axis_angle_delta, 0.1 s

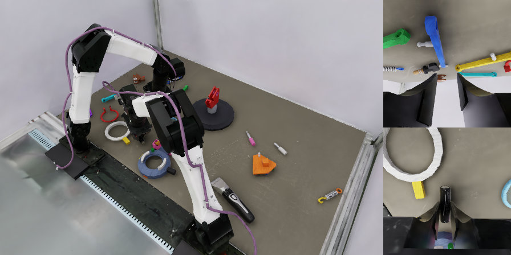R 169 165 28, 17 47 -87, 94 -35 0, 18. L 359 263 58, 8 30 -95, -97 25 -1, 36. Camera -230 -399 776, 54 42 -73, 60 -80 -1

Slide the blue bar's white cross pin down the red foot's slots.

right position: 0.2 0.2 -0.1; rotation: 0.32 -0.60 -0.73 0.8; gripper: 0.0
left position: -0.2 0.0 -0.1; rotation: 0.38 0.90 -0.22 0.7; gripper: 3.6
